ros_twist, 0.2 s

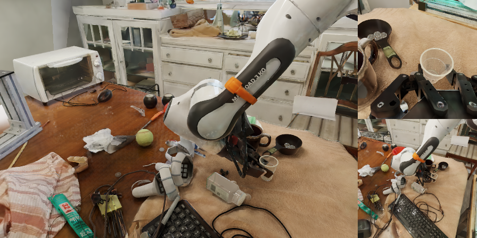R 424 -42 46, -75 -38 -54, -47 88 3, 46. Camera 371 526 523, 46 -73 -51, -85 -52 -2

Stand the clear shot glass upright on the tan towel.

twist: {linear: {x: 0.002, y: 0.001, z: 0.000}, angular: {x: 0.01, y: 0.00, z: 0.00}}
gripper: {position: 0.005}
